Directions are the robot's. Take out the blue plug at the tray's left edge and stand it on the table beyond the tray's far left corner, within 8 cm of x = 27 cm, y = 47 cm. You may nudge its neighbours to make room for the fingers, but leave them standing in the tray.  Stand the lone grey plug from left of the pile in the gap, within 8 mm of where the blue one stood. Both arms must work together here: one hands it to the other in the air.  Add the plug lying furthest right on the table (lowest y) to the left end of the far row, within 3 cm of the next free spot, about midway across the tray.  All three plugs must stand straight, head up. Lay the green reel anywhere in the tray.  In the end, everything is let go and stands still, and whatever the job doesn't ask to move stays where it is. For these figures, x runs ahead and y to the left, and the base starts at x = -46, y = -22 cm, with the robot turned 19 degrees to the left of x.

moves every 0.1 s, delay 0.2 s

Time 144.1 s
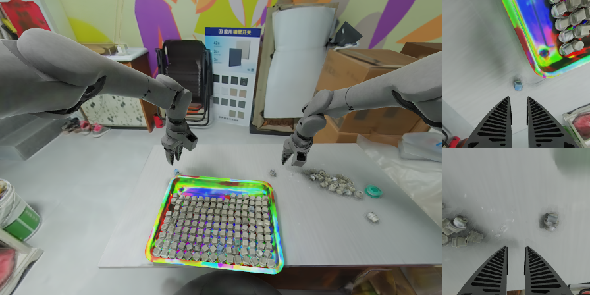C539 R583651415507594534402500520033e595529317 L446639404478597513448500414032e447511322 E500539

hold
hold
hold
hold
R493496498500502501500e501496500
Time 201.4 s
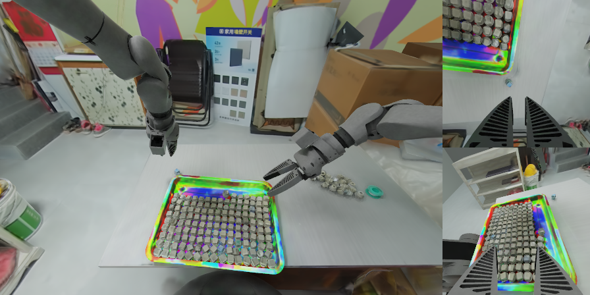C539 R539617352426567489507524597075e628534285 L446614389482593533402485491025e444473306 E500539

R511508508503499497500e500501501
R523515516507499494500e500500501
R534521522510498491500e500500501
R546525528512497487500e499500501
R557526533514496485500e499500502
R565526536515494483500e499500503
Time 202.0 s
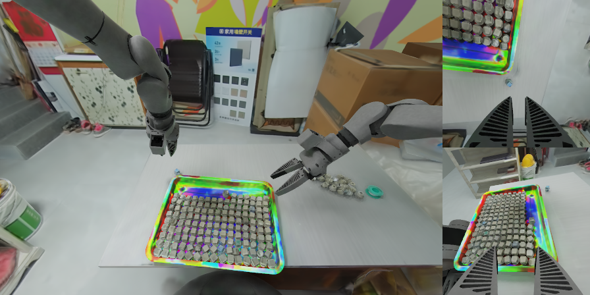C539 R554626360437577496506510599075e628534285 L446614389483593533402485491025e444473306 E500539

R574525535515493480500e499500503
R581522533514492479500e499500503
R586518529512491478500e499500503
R590515525511490476500e499500503
R591510519509489476500e499500502
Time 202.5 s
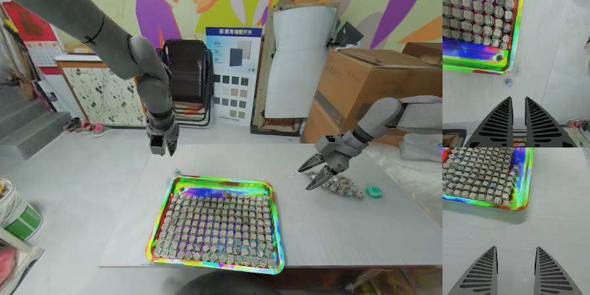C539 R593637378468594512491485598075e628534286 L446614389483593533402485491025e444473306 E500539

R591506512506488477500e499500503
R588502506503489478500e498500503
R583498501501490478500e499500503
R577496497499491480500e499500502
R569494493498492482500e499500502
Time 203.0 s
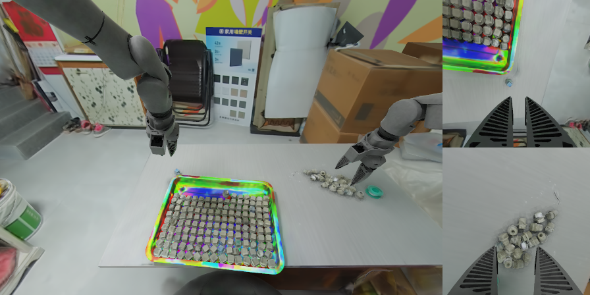C539 R640639384506598519465484592075e627534287 L446614389483593533402485491025e444473306 E500539

R560494490497493485500e500500501
R547494490497494488500e500500501
R535495492497496491500e500500501
R519497495498497495500e499500501
R507500497e500500501
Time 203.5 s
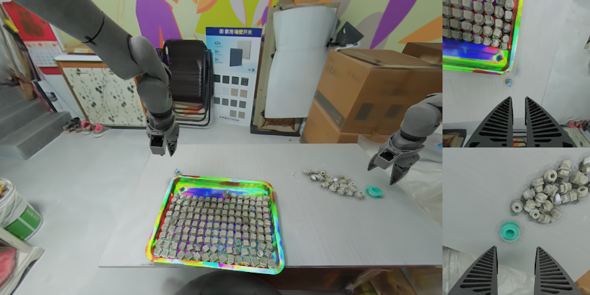C539 R668635380529594517453498588075e627534287 L446614389483593533402485491025e444473306 E500539

R501502498
R500502499
R500502499
R500502499
R499502499
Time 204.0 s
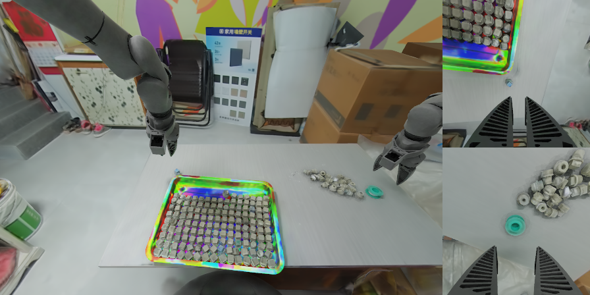C539 R670635380531594517452500588075e627534287 L446614389483593533402485491025e444473306 E500539

R499502499
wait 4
R500507499
R499512499
R500516497
R500517498
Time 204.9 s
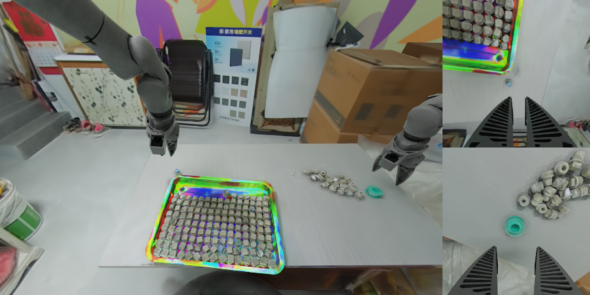C539 R670636380530594517451500587075e627534287 L446614389483593533402485491025e444473306 E500539

R501517497
R500514498
R500514498
R500515498
R500517497
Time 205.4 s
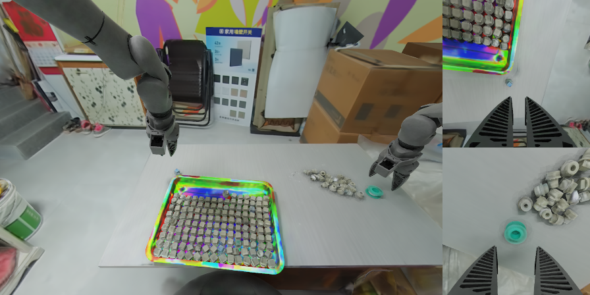C539 R669644379530594517451500587075e626537288 L446614389483593533402485491025e444473306 E500539

R500517498500501500500
R499517498
R499515498
R499515498
R500516499
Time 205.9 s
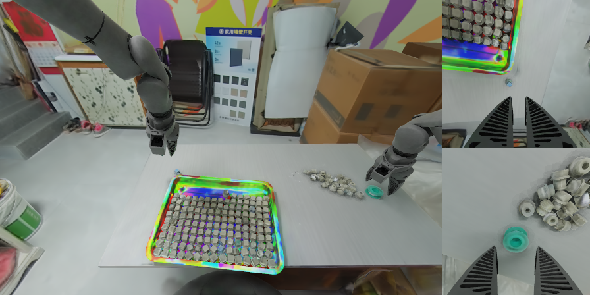C539 R669651378530594517451500587075e625540288 L446614389483593533402485491025e444473306 E500539

R500515499
R500512499
R499510499
R499508499
R499505500
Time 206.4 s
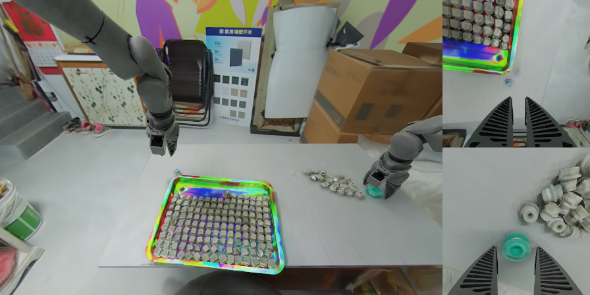C539 R669657378530594517451500587075e624542290 L446614389483593533402485491025e444473306 E500539

R500503500500501501495
R500502500500501501495
R499502500500501501494
R497501501500500501494
R497501501500500500494
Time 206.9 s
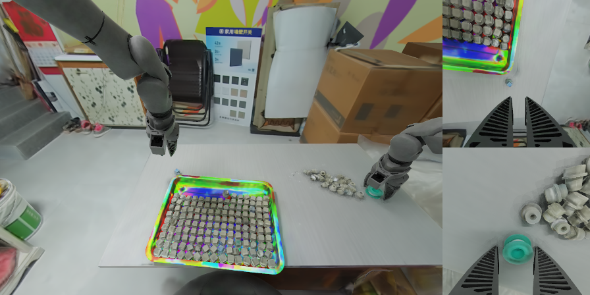C539 R670658377530594516452500588069e623543290 L446614389483593533402485491025e444473306 E500539

R499500501500500500494
R501499501500501500494
R501499501500501500494
R499501500500500500494
R500501499500500500495
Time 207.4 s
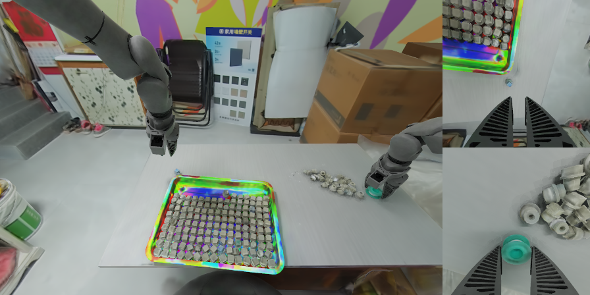C539 R669658378530594517453500588058e623543290 L446614389483593533402485491025e444473306 E500539

R500501499500500500495
R500496500500500500507
R500491500
R501475500
R503461501
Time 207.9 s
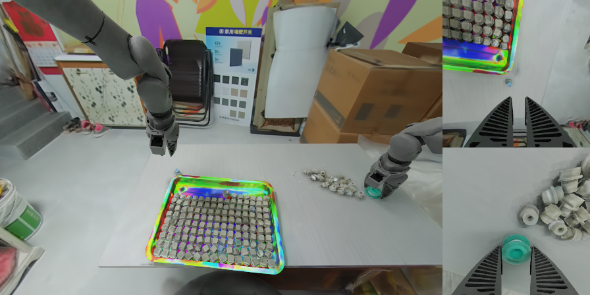C539 R668657378530594517453499588057e624542289 L446614389483593533402485491025e444473306 E500539

R503451502
R503447502
R502466503
R502486505
R502497501
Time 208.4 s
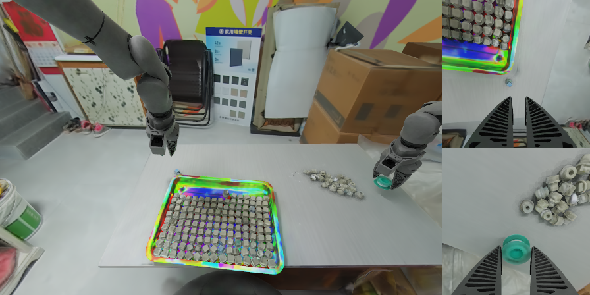C539 R668638378530594517453499588057e628535285 L446614389483593533402485491025e444473306 E500539

R502498501
R502498501
R502498501
hold
hold
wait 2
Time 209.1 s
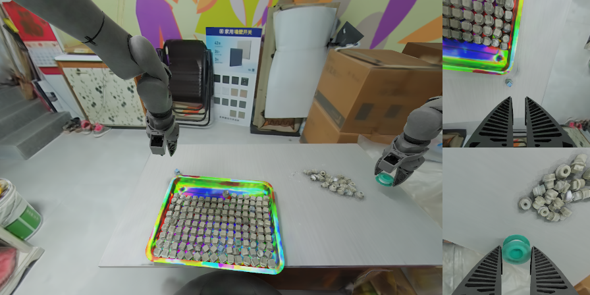C539 R669637378530594517453499588057e627533286 L446614389483593533402485491025e444473306 E500539

R494500505500498500500e498500504
R476499519500495500500e494498511
R450497537501490500500e489497521
R422495552502485500500e483495529
R397494560502481501500e476493536
R373493561502478501500e468492542
R353493553502475501500e461491543
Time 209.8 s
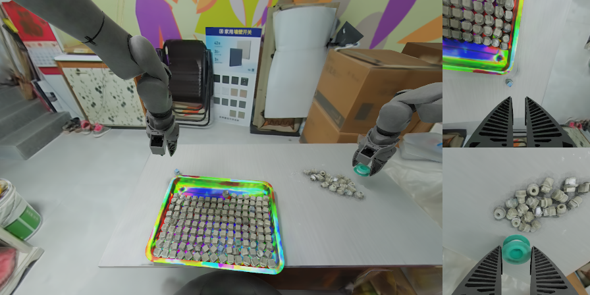C539 R642635396527593524436499577057e621532295 L446614389483593533402485491025e444473306 E500539

R338495539502473501500e455490542
R398497519501483500500e471494525
R394499507500483500500e467494524
R365501496500477500500e454493528
R396502493500482501500e466494520
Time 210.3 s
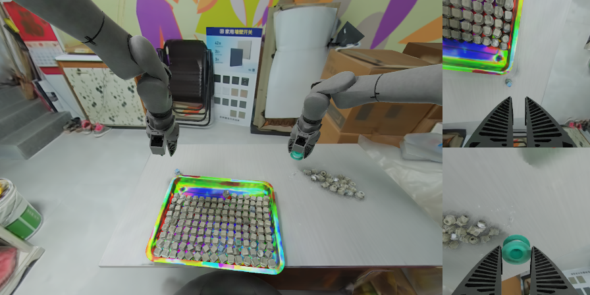C539 R585632412516593533414497552057e605528311 L446614390483593533402485491025e444473306 E500539

R399504482500483500500e464495517
R380506467500479499500e452494519
R361510447498474499500e442494518
R380510440498477499500e445495513
R401511439498480499500e451496508
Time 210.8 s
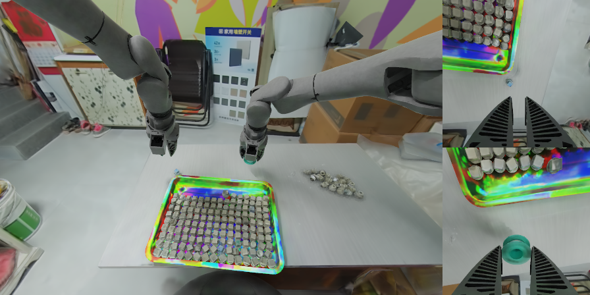C539 R527634403505593537402498518057e585525320 L446614389483593533402485491025e444473306 E500539

R424510444498483499500e459497504
R447508456499488499500e469498502
R469506472499493499500e481500501
R487503487e492501500
R497502496
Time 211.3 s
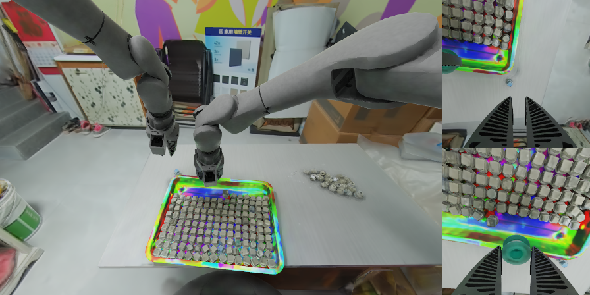C539 R488638378496594535401500489057e566523324 L446614389483593533402485491025e444473306 E500539

R500503497
R500503497
R500503497
R500503497
R500503497
R500502498
hold
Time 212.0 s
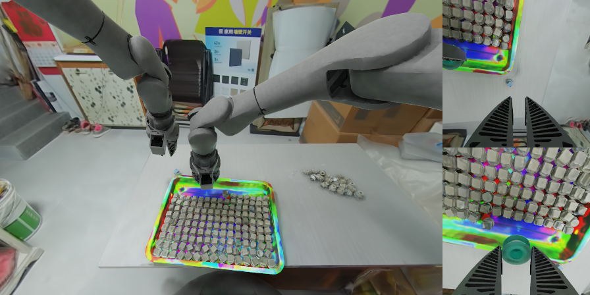C539 R486638376496594535401500487057e564523324 L446614389483593533402485491025e444473306 E500539

hold
hold
R500506501
R500512502
R501516502
R501516503
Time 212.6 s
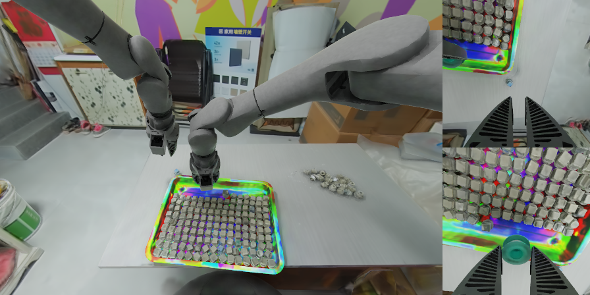C539 R486640375496594534401500488057e564525324 L446614389483593533402485491025e444473306 E500539

R501516502
R501516502
R501516502
R500514502
R500514501
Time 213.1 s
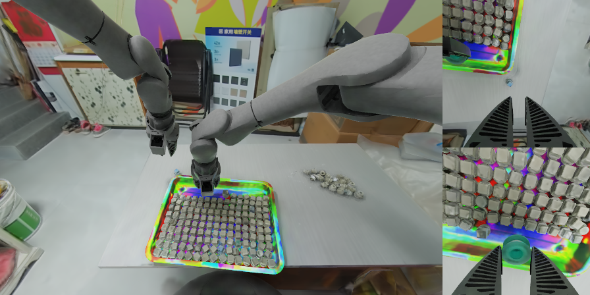C539 R486647376496594534401500488057e562529323 L446614389483593533402485491025e444473306 E500539

R500515502
R501513502
R500511502
R500510502
R501509502
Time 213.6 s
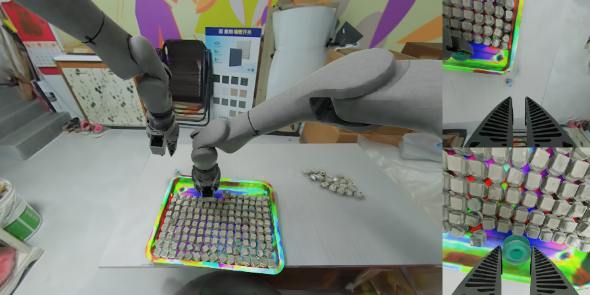C539 R486654376496594534401500488057e561533323 L446614389483593533402485491025e444473306 E500539

R501507502
R501504502
R500503502
R500502502501500500514
R501501503501500500512
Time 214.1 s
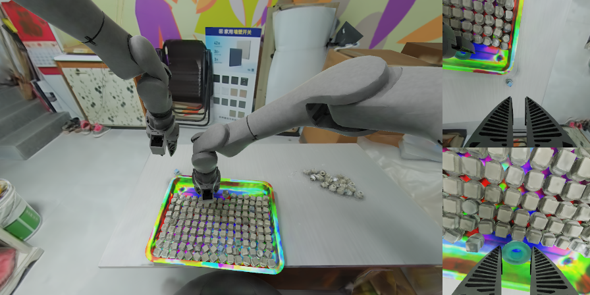C539 R486656375496594534401500488057e561535323 L446614389483593533402485491025e444473306 E500539

R501501502501499500507
R501501502
R501500502
R501500502
R501494502
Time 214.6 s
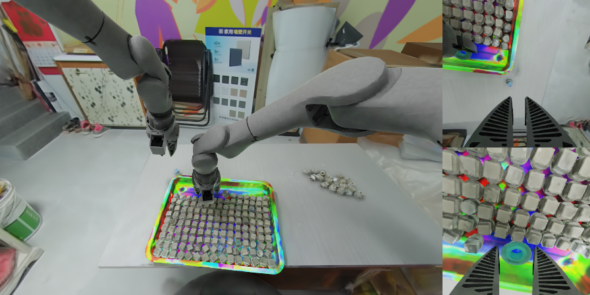C539 R486657375496594534401500488067e561535323 L446614389483593533402485491025e444473306 E500539

R500488501
R500470502
R499456501
R500446502
R501443502
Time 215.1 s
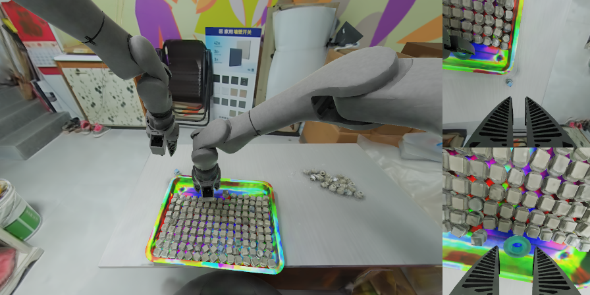C539 R486647375496594534401500488067e562530323 L446614389483593533402485491025e444473306 E500539

R500463503
R500485503
R500498499
R500499498
R500499498
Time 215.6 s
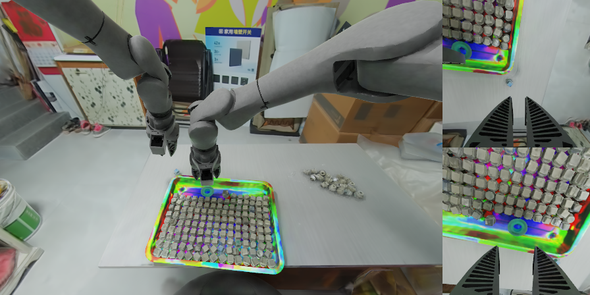C539 R486633376496594535401500488067e565520324 L446614389483593533402485491025e444473306 E500539

hold
hold
hold
hold
hold
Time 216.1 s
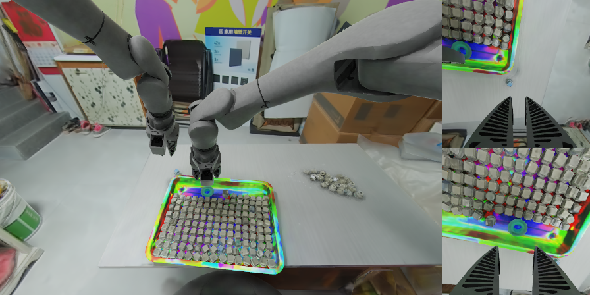C539 R486633376496594535401500487067e565520324 L446614389483593533402485491025e444473306 E500539

hold
hold
hold
hold
hold
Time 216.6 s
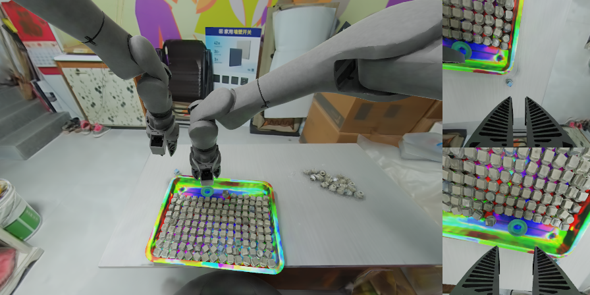C539 R486633376495594535401500487067e565520324 L446614389483593533402485491025e444473306 E500539

hold
hold
hold
hold
hold
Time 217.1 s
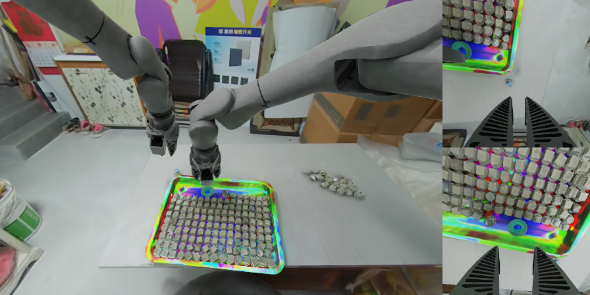C539 R486633376495594535401500487067e565520324 L446614389483593533402485491025e444473306 E500539

done
